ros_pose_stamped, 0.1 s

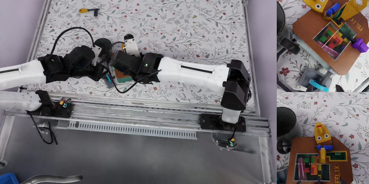R 213 35 163, 66 24 -71, 32 -95 -2, 44. L 176 151 119, 41 -49 -77, -49 -83 26, 26. Camera -154 -21 854, 31 2 -95, 8 -100 1
right_pose: {position: {x: 0.2127, y: 0.0354, z: 0.1633}, orientation: {x: -0.914, y: -0.146, z: -0.373, w: 0.069}}
right_gripper: {position: 0.0436}
left_pose: {position: {x: 0.1762, y: 0.1508, z: 0.1194}, orientation: {x: 0.918, y: -0.209, z: 0.267, w: 0.204}}
left_gripper: {position: 0.0259}

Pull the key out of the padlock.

right_pose: {position: {x: 0.2148, y: 0.0356, z: 0.1551}, orientation: {x: -0.915, y: -0.147, z: -0.369, w: 0.065}}
right_gripper: {position: 0.0448}
left_pose: {position: {x: 0.1864, y: 0.1542, z: 0.1137}, orientation: {x: 0.927, y: -0.103, z: 0.309, w: 0.184}}
left_gripper: {position: 0.0268}
